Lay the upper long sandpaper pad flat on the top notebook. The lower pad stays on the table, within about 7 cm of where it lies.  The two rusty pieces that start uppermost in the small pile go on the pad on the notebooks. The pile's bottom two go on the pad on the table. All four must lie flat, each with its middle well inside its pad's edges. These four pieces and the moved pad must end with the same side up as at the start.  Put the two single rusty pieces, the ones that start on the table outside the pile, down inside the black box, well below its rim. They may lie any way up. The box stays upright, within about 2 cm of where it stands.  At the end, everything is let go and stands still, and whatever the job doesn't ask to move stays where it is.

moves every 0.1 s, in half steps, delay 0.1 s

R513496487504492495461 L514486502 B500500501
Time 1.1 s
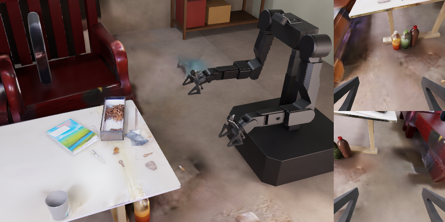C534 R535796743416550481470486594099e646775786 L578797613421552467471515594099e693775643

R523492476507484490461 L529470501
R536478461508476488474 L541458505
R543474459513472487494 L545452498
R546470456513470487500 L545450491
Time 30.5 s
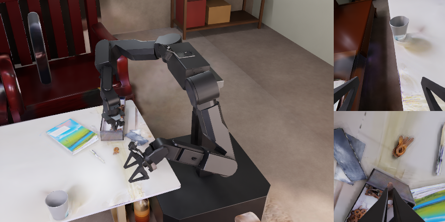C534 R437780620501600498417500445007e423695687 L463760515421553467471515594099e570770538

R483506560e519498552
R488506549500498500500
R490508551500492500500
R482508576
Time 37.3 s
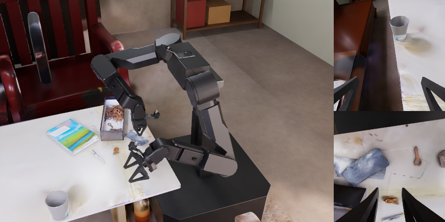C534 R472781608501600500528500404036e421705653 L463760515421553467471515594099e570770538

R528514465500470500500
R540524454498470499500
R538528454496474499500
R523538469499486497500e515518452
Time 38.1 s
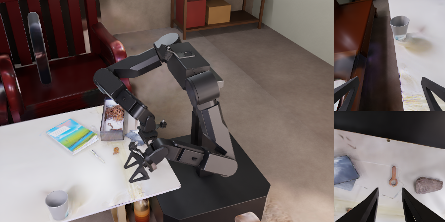C534 R480792598500600499551499414036e427713635 L463760515422553467471515594099e570770538

R504516499e504498489
R498516499e501494490
R492516499
R490512497499498502500
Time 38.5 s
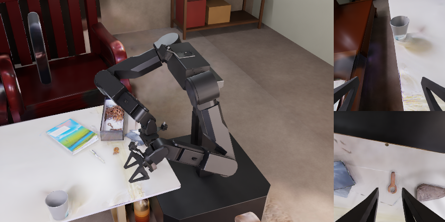C534 R481796598501600500551500414036e428714634 L463760515422553467471515594099e570770538

R492512498
R498514499
R500512500
R500506500
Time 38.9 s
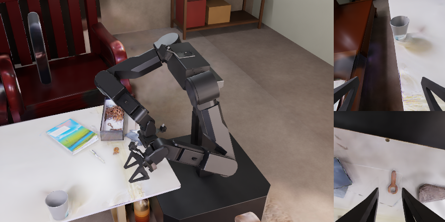C534 R481798598501600500552500415036e428715633 L463760515422553467471515594099e570770538

hold
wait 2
R502504494500504500500
R503508490500506500500
R507514492
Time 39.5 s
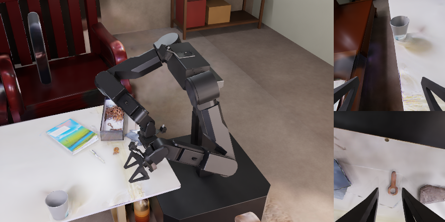C534 R481799597500600500551500414036e428716633 L463760515422553467471515594099e570770538

R504516495
R501516496500504500500
R502512501
R502510501
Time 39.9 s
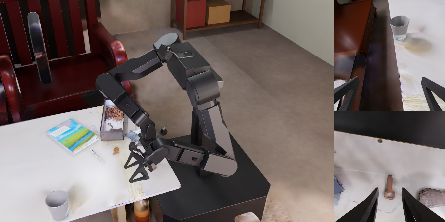C534 R481801596501600500549500413036e429718633 L463760515422553467471515594099e570770538

R501512503
R500512500
R501512503
R500506500e502512507
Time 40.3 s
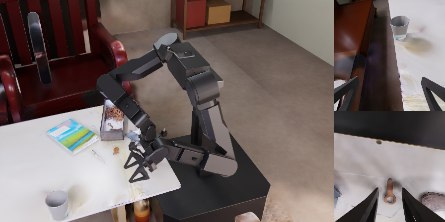C534 R481803596500600500549500413036e430719633 L463760515422553467471515594099e570770538

Re502510507
hold
hold
hold
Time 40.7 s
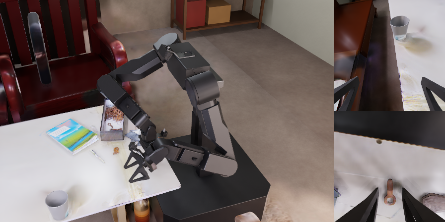C534 R481803596500600500549500413036e430720633 L463760515422553467471515594099e570770538

hold
R502504501
R502504501
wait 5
R502500501
hold
R502500501500500500495
R501500503500500500495
R503500503501500498490
R502500501501500498490
R500498500500502500490
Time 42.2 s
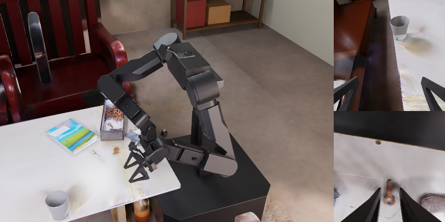C534 R482803596500600500550500413023e430720633 L463760515422553467471515594099e570770538

R498500499500502500490
R499500502500500500490
R497500501500500500492
R497500501500500500494
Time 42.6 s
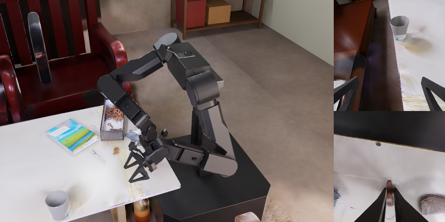C534 R482803597501600500549500413008e430720633 L463760515422553467471515594099e570770538

R498500499499500502495
R498500499499500502495
R500498500500500500495
R500498500500500500495
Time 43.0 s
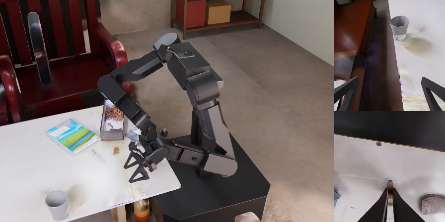C534 R482803597501600500549500413007e430720633 L463760515421553467471515594099e570770538

R498488499500500500505
R498478499
R498472499
R495470496
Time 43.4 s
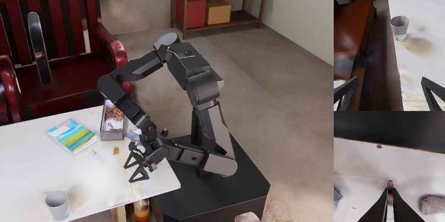C534 R483802597502600501548500412007e430720633 L463760515421553467471515594099e570770538

R491476495
R489484494
R492490498
R492490498
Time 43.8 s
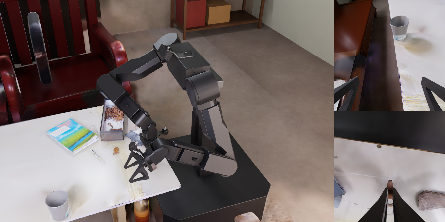C534 R483800597501600501549500413007e429719633 L463760515421553467471515594099e570770538

R492490498
R492490498
R492490498
R496494499
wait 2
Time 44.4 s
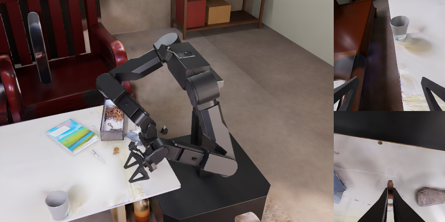C534 R482799597501600500549500413007e428716633 L463760515421553467471515594099e570770538

hold
R497470501500504500500
R497442501500508500500
R480418508495512503500
R472412522497518501500
R462436538497526501500
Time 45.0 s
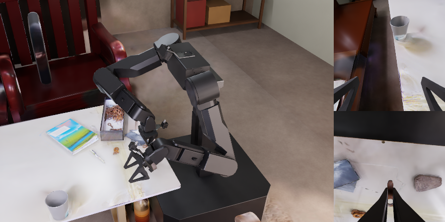C534 R480785600502600502540501408007e425708637 L463760515422553467471515594099e570770538

R461460536497532503500
R463482549500536500500
R457488553500536500500
R453496560502538501500
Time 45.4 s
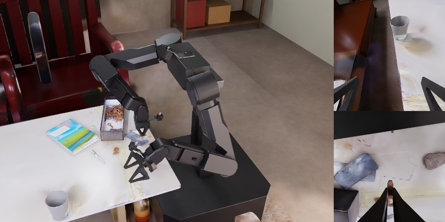C534 R472779607501600499515499401007e421699652 L463760515422553467471515594099e570770538

R450498562502536501500
R470500541502522501500
R469502543502524501500
R466500546501528498500
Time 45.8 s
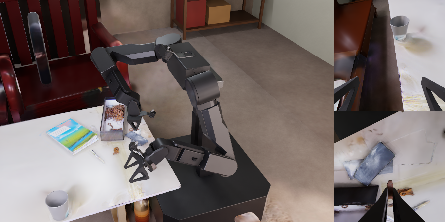C534 R464778616500600499495499400007e420697669 L463760515421553467471515594099e570770538

R469502545503524499500
R462502545502526501500e512498573
R465502543500530500500e516500575
R468504540500528500500
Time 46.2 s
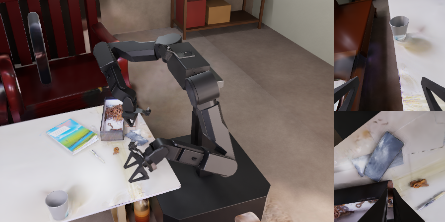C534 R456778625500600499476499403007e422695681 L463760515422553467471515594099e570770538

R469508545501526498500
R467508542501530498500
R463508543502528501500
R462510545503528499500
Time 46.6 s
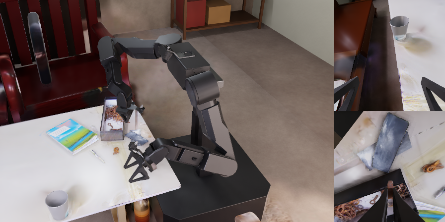C534 R450778634500600500458500409007e426693695 L463760515421553467471515594099e570770538

R458510545500530500500
R461510542502528501500
R458510545502530501500
R456510545500534500500
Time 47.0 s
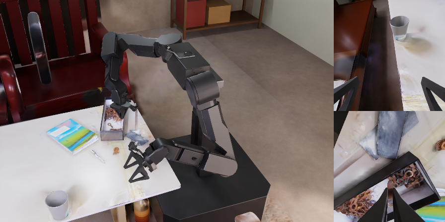C534 R444779641501600499444500417007e431692705 L463760515421553468471515595099e570770538

R464510541502528501500
R469516538504528499500
R471518531501532498500
R466526540502530501500
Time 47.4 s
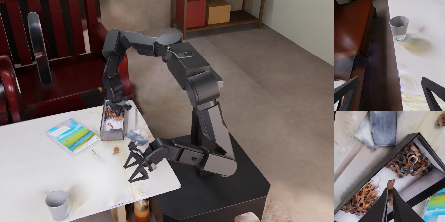C534 R437779647500600498428499430007e434691712 L463760515421553467471515594099e570770538

R469534545503524499500
R482550530503512497500
R483560526504508499500
R494546519503506497500e504532501
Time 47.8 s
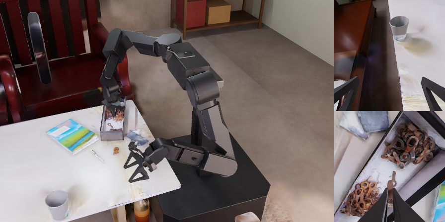C534 R431785653499600498421498438007e436692715 L463760515421553467471515594099e570770538

R503544511503504497500e503534499
R501544503
R504548506
R504536501503502499500
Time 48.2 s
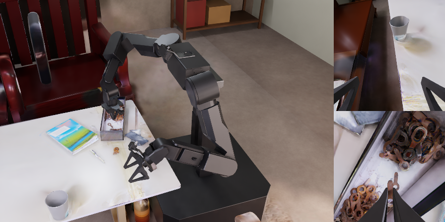C534 R431791655499600499420499440007e437696715 L463760515421553467471515594099e570770538

R506532500
R506532500
R508534502
R508532501503502497500
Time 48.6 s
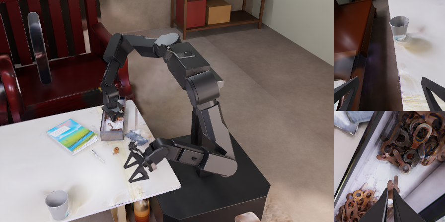C534 R431795654499600499419498441007e436699714 L463760515421553467471515594099e570770538

R510528503
R510528503
R510530503
R508526502
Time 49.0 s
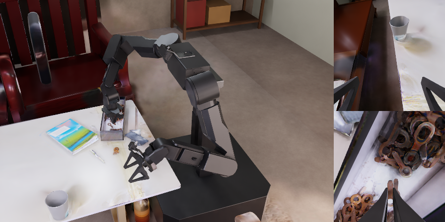C534 R430797654499600499419498442007e436700713 L463760515421553467471515594099e570770538

R508520501
R508516501
R508516501
R510516503
R510516503
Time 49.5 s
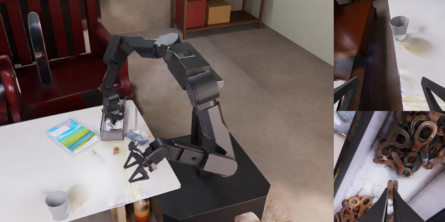C534 R430798654499600499418499442007e436701712 L463760515421553467471515594099e570770538

R508512502
R504506501
R501504503
R504502501
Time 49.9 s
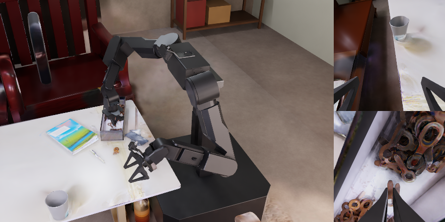C534 R431799654500600500419500442007e436702712 L463760515421553467471515594099e570770538

R504502501
hold
hold
R500500500500498500518
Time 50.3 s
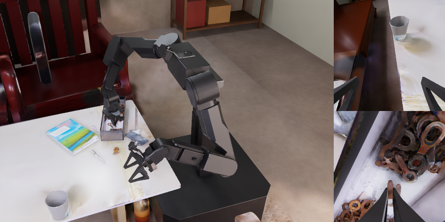C534 R431799654500600500419500442007e436702712 L463760515421553467471515594099e570770538

R500500500500498500518
R500500500500500500514
hold
hold
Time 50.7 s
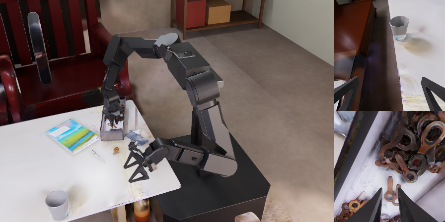C534 R431799654500600500419500442024e436702712 L463760515421553467471515594099e570770538

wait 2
R501474498
R500448500
R498410493
R492384493498498506500
